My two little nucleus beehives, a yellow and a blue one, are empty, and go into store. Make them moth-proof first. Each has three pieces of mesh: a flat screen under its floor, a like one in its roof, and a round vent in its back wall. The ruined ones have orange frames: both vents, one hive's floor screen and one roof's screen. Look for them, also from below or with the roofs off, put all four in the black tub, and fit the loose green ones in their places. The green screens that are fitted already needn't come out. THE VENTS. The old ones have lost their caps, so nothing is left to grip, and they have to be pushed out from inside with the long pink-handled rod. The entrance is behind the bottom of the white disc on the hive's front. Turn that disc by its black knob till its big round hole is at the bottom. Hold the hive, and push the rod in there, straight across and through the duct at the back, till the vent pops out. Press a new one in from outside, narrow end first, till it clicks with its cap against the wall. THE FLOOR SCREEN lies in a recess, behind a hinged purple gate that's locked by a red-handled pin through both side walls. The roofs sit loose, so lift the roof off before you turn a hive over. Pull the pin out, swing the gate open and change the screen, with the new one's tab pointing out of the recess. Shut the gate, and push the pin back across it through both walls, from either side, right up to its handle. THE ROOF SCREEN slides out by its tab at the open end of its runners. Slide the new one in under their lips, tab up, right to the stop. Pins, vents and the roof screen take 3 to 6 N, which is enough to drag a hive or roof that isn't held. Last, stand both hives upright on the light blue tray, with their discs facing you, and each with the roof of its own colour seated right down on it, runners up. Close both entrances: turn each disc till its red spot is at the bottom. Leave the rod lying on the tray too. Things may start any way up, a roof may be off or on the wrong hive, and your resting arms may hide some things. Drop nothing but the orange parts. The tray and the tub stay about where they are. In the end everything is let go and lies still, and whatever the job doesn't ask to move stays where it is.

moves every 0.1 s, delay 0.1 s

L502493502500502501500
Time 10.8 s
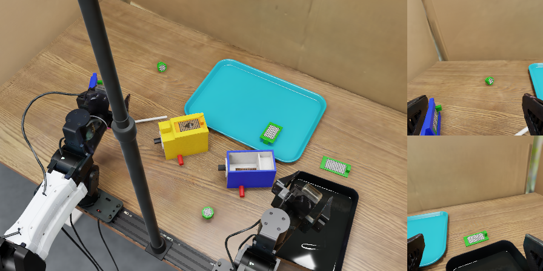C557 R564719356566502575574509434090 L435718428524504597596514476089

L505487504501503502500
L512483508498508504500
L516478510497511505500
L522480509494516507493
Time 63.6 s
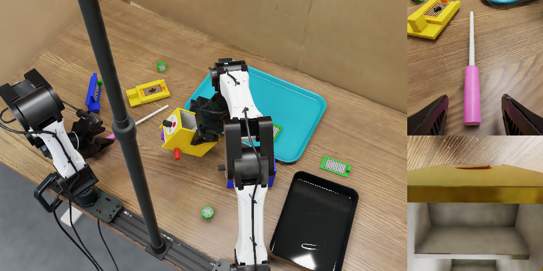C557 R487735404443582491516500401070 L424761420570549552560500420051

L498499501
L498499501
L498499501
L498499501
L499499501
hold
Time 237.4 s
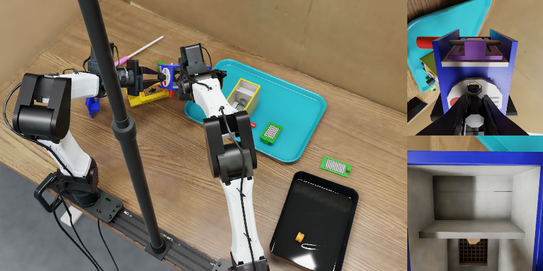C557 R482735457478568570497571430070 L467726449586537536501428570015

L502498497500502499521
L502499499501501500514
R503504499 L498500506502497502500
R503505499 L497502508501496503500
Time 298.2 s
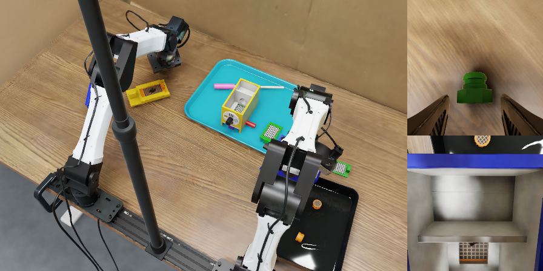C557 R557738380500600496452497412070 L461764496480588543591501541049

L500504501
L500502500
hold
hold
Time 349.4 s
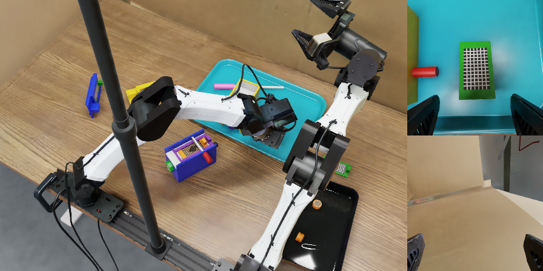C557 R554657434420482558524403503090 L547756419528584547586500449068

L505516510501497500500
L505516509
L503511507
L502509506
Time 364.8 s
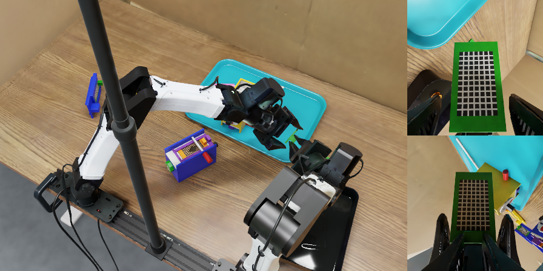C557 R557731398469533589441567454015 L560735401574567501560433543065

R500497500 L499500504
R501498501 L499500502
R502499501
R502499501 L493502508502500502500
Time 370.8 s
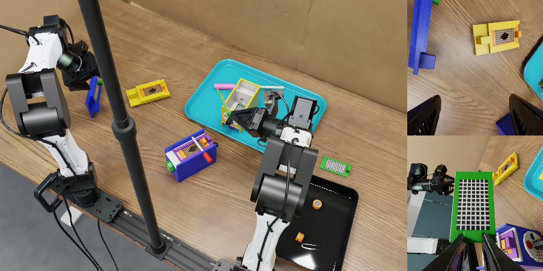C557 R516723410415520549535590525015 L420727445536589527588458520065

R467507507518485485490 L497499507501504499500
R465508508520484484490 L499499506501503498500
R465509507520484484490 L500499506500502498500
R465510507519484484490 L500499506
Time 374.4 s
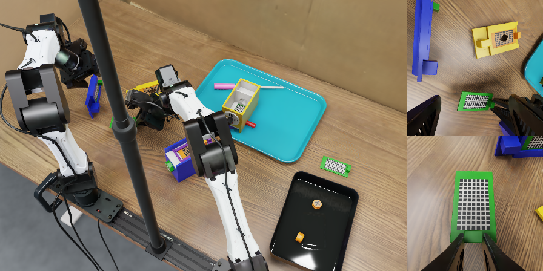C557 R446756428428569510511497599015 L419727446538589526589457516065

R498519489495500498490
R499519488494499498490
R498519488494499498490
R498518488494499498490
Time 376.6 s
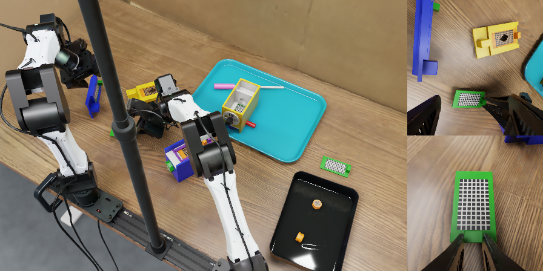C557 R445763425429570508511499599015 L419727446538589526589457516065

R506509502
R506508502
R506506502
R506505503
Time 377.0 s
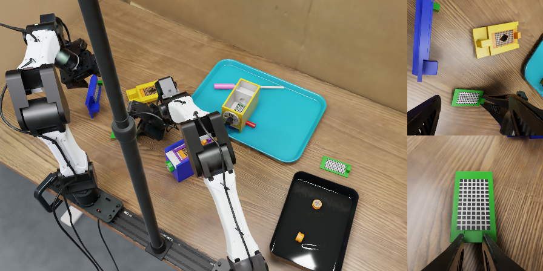C557 R445766425429570508511500599015 L419727446538589526589457517065

R506504503
R505503503
R505502503
R505501503
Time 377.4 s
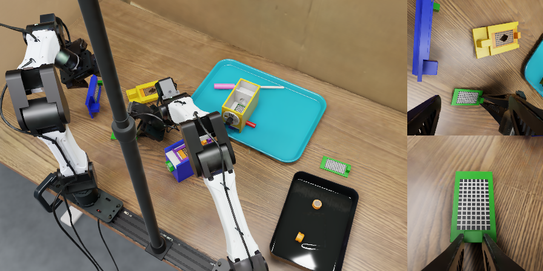C557 R445767425429570508511500599015 L419727446538589526589457517065

R505501503
R503501502
hold
hold
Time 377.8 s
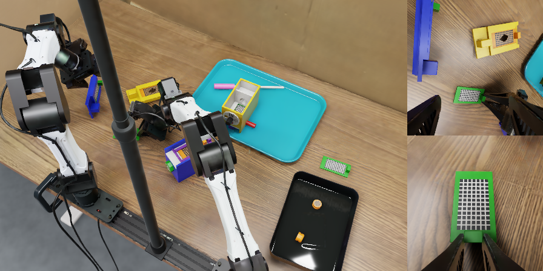C557 R447767425429570508512500599015 L419727446538589526589457517065

R499498500
R499498500
R499498500
R499498500
hold
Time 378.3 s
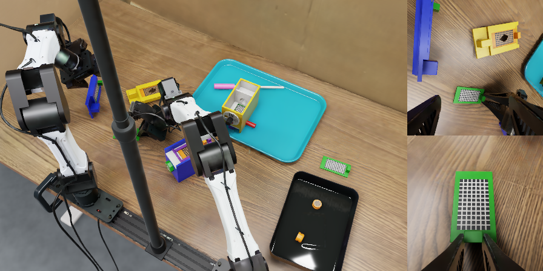C557 R447767425429570508512501599015 L419727446538589526589457517065

hold
R500499500500499500528
R500499500500499499528
R500499501501499499520
R499498502
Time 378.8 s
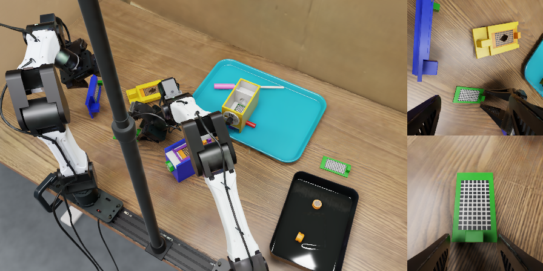C557 R447767425429570507512502599042 L419727446538589526589457517065

R499498503
R499498503
R499498502
hold
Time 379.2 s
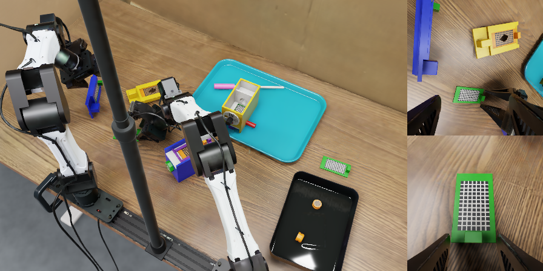C557 R446767425429570507511500599042 L419727446538589526589457517065

hold
hold
R500490501
R500479502501501501500
R501471502 L503501488500502500500
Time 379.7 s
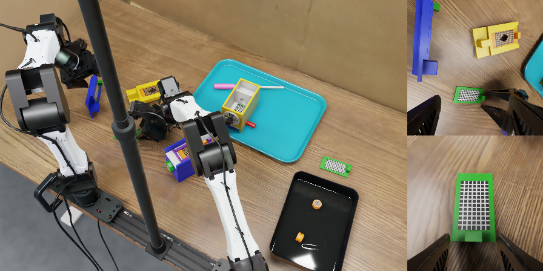C557 R447766425430571507511501599042 L419727446538589526589457517065

R501465500502500503500 L507502477500504500500
R506456498502499503500 L513500465502509501500
R510447499504500503500 L519496458505514503500
R510444502506500504500 L519494465506515503500
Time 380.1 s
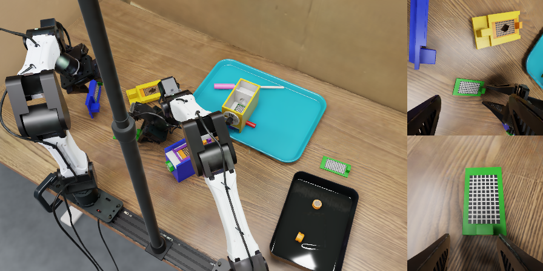C557 R449765422431573503511507599042 L421727438538589525590458513065

R516444501507500505500 L518496464507516504505
R523449495505499504500 L518500460506518504505
R527456490503499504500 L518501456506518505500
R532460486503499503500 L519500459508519505500
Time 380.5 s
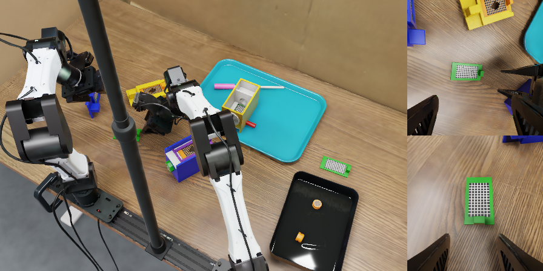C557 R454754423430572506511503599042 L425724428539589525592460501069

R535463483503499503500 L521501462508520505500
R537464480503499503500 L522503462507520505500
R525469486503499503500 L515505473505515504500
R525471484503498503500 L515506474504513504506
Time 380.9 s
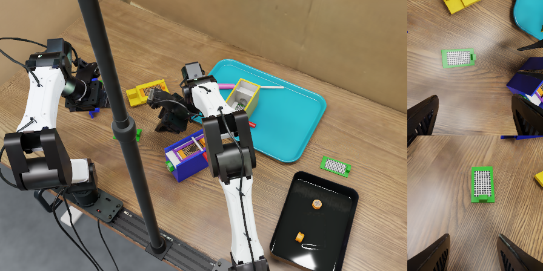C557 R467746419430571507513503599042 L431722416539588527592466480069

R527473480502498503500 L517508472503513504506
R535471477502499503500 L521508467504514504500
R526472485504499503500 L514507476503509503500
R526473484505499503500 L514508478502509503500
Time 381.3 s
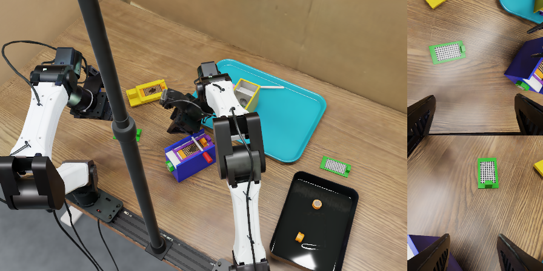C557 R475742415430572506513504599042 L436722409539588528590470467075

R528476478503498503500 L517509476503510504500
R534476474502498503500 L521510472504513504500
R526478483504499503500 L512509481503508503500
R525479482505498503500 L512508485504506503506
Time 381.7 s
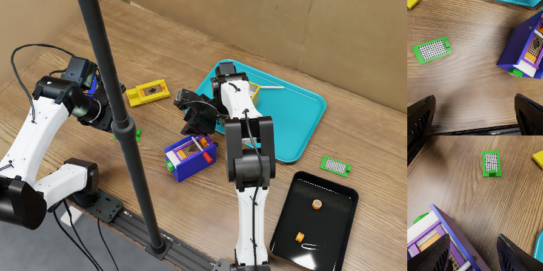C557 R485738411430571506513504599042 L442722402541587527584475453075

R526481475504498503500 L517510484505508504506
R533481472503498503500 L522509480506511504500
R525482480504499503500 L512509488504504503500
R523484480505499503500 L511513491503503505500
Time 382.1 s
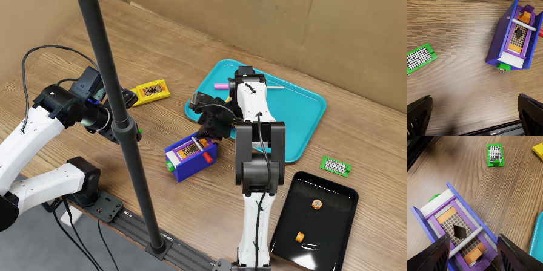C557 R495735406430571506513504599042 L449722396543586527576480439081

R525487474504498503500 L516515489504505506500
R532487470503499503500 L522517485505509507500
R523487479505499502500 L513516492504503507500
R520494478505498501500 L512516496505502506506
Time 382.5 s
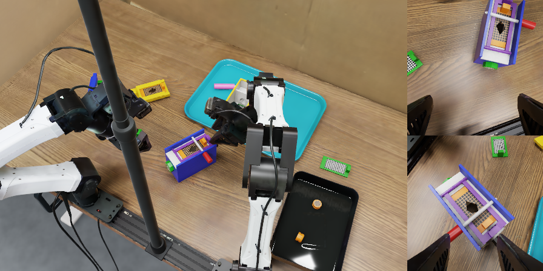C557 R505734400429571506513504599042 L457724391544587525569486429081

R521501473504498500500 L516516496506505505506
R526506467502498499500 L522518492507509506500
R521503475503499498500 L513516494505506506500
R517509476505498498500 L515521496506508506500
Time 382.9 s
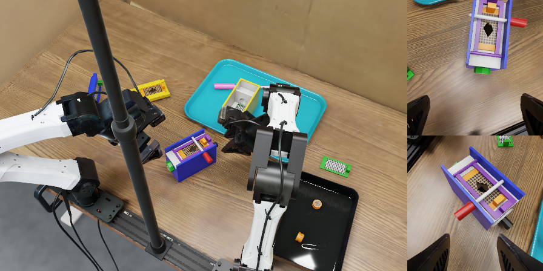C557 R513736394429570507513504599042 L464727389542587525563492423086

R516516475506498498500 L522525498508512505500
R514519476505499498500 L523526501506510504500
R509518479504499499500 L517524505504507504500
R500505486502502502500 L508518505503504503500
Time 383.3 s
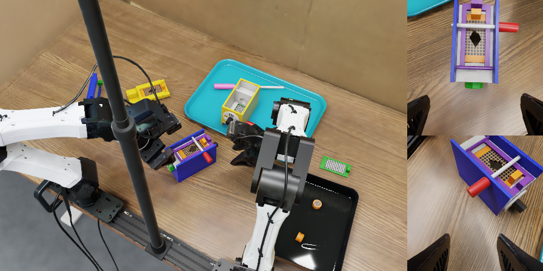C557 R518743388430571507512501599042 L473733389543587526557497418086

R495496490501507505500 L502514503502504503500
R494491492500512507500 L496513501501503504500
R493489490498516510500 L496511500501502503500
R493489488496520512500 L496509499501502502500
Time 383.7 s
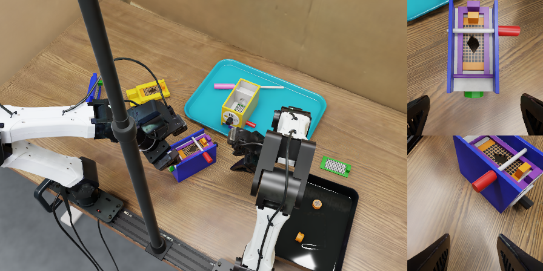C557 R518745386429569511516501599042 L475735390542587526555499417086

R492490487495523514500 L496508499
R491490485494525516500 L496508499
R491490485492526517500 L496508499
R490490484491526518505 L497506499
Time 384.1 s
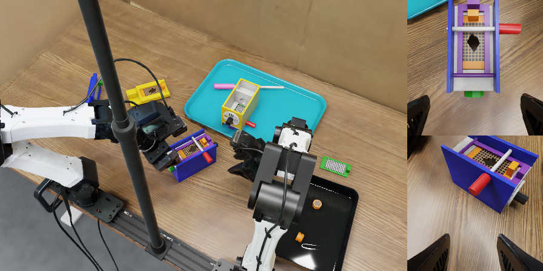C557 R517745384427563526536504593042 L475736390542587526555499416086

R490490484490526518505 L498502500
R490491483490526519500
R490492483489526519500
R488496482488525519500
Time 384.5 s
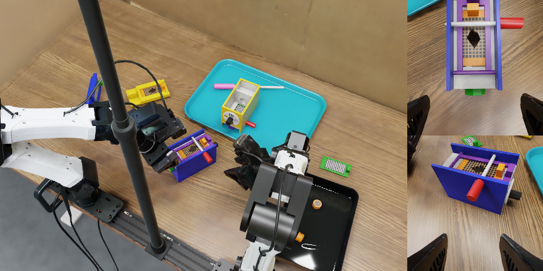C557 R515743381429554545559512580046 L474737390541587526553500415086

R486499481487524517500
R486500482486523518505
R488501485487523518505
R487502493489520516500
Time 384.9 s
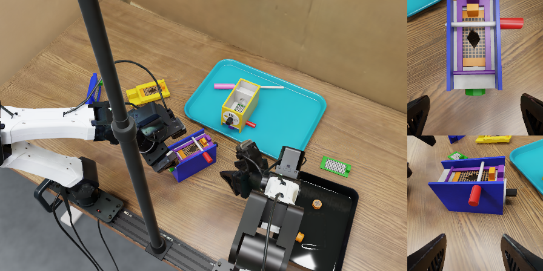C557 R513742379434548557572522566050 L474737390541587526553500415086

R486503498490517514500
R490505498490512511500
R493507499491508507500
R494507501495505504500
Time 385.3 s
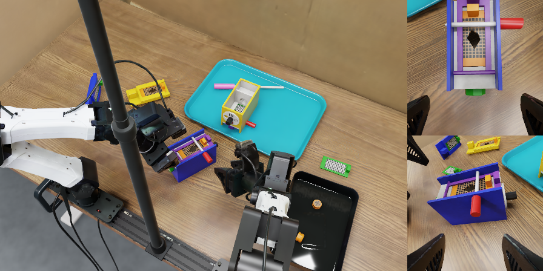C557 R510741381438544564578534553051 L474737390541587526553500415086

R494507502497503502500
R494508501497503502500
R494508501498502501500
R495507499
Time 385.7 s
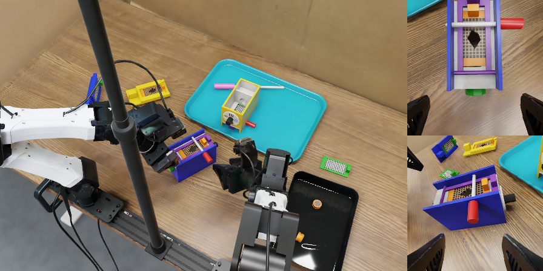C557 R509742383438544566579534551051 L474737390541587526553500416086

R497507499
R498505500500501501500
R497503500
R497503497
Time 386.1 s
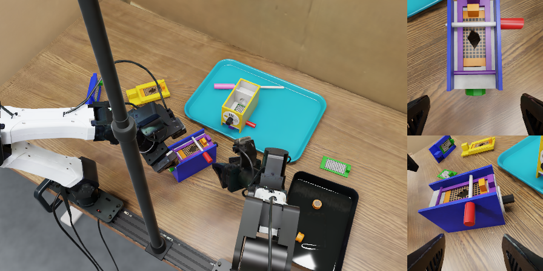C557 R509743385439544566579534551051 L474737390541587526553500416086

R496503496
R497503495
R497503495
R497502495
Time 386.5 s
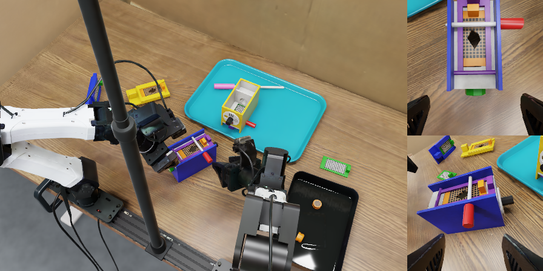C557 R509743385439543566579534551051 L474737390541587526553500416086

R497503494
R498502495
R499500497
R499498499
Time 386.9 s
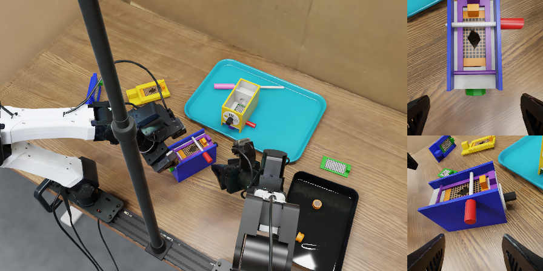C557 R508744384439544566579536550051 L474737390541587526553500416086

R500498500
hold
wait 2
L502503501
L503506502
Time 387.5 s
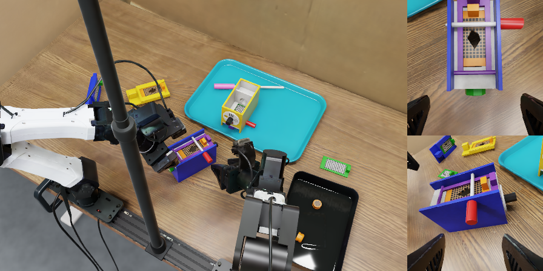C557 R508744384439544566579535550051 L474737390542587526553500416086

L505512504
L507518505
L507523506
L507524506
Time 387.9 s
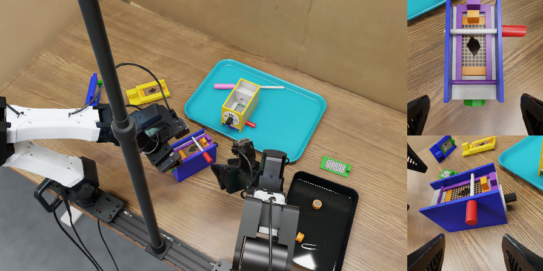C557 R508744384439544566579535550051 L477740391543586527555499416086

L506523505
L506522504
L506521503
L506521502499502502500
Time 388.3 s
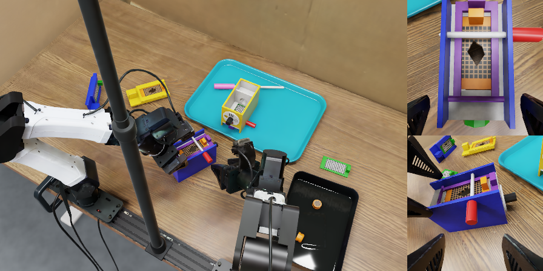C557 R508744384439544566579535550051 L480747395543586529555500417086

L505520501498502502500
L504518501498502502500
L504515501498502502500
L502511499498502502500
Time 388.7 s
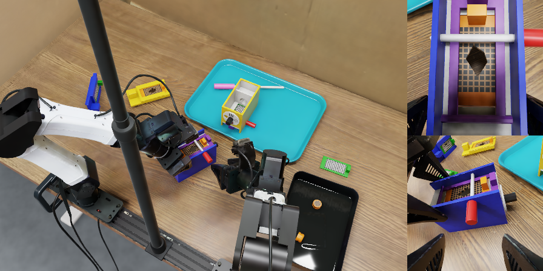C557 R508744384439544566579535550051 L482752396543586529556501417086

L501510498498502502500
L502510499498502502500
L503512500498502502500
L502510499498502502500
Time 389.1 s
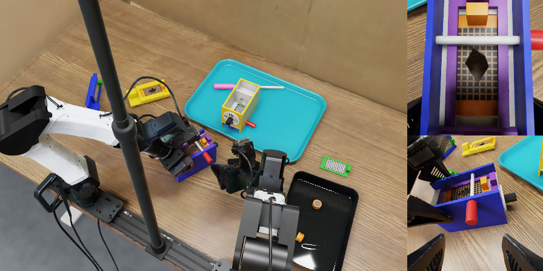C557 R508744384439544566579535550051 L483754397542586529556501417086

L501509498498502502500
L501508498
L501507498
L500506498498502501500
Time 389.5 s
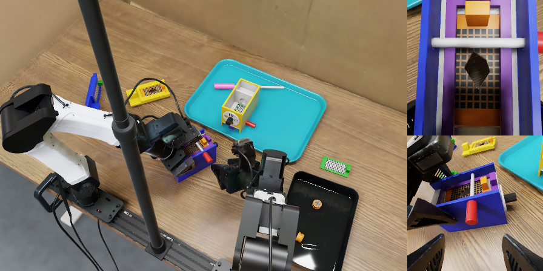C557 R508744384439544566579535550051 L484755397542586529556501417086

L500505498
L499505497498502501500
L499505497498502502500
L500504497498502501500
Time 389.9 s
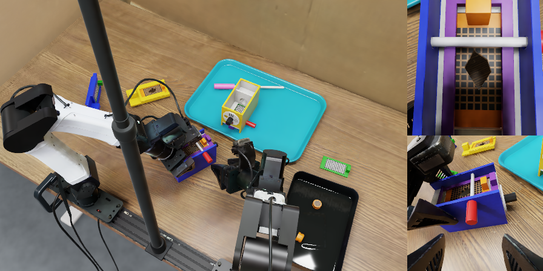C557 R508744384439544566579535550051 L484756397542586529556501417086

L500503498
L500502498
hold
hold
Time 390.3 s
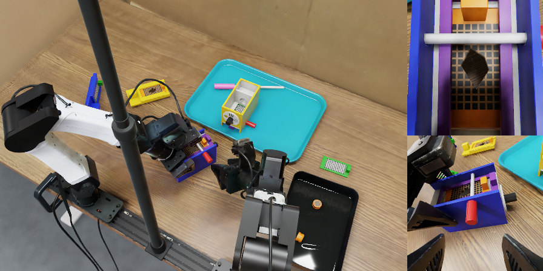C557 R508744384439544566579535550051 L484757396542587527554500416086

L500500500500500500460
L500500500501500500460
L500500500501500500460
L500500500500500500460
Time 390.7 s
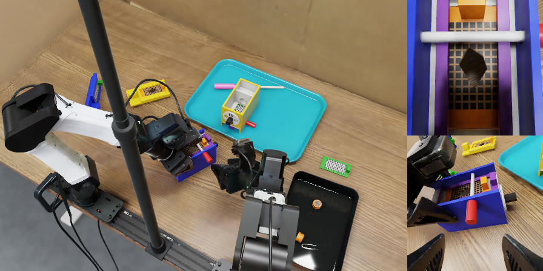C557 R508744384439544566579535550051 L484757396542587526554500416070

L500500500500500500460
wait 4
R497503500
R494506500499500500500
R490509503499500500492
R487514506497501500492
